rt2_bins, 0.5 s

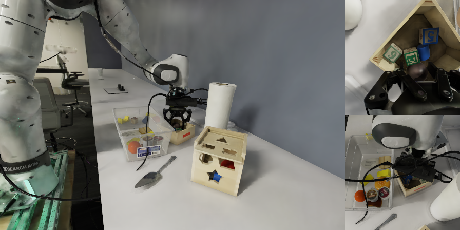R 579 60 34, 2 5 -100, -92 40 0, 60. Camera 205 -629 374, 43 84 -33, 90 -44 5

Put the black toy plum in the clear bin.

0 128 128 128 128 128 128 80
